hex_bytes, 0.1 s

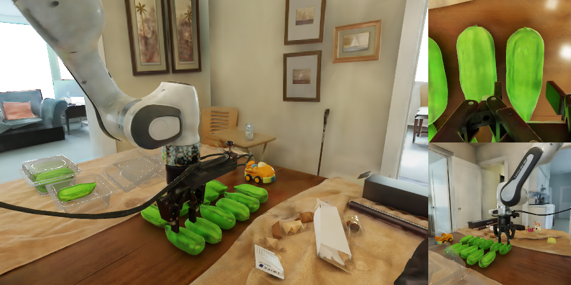R -81 374 597, -1 100 2, -65 1 -76, 56. Camera 435, 0 27 96, 100 2 0

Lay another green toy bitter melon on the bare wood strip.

7458347DD7FF7B98D55D6
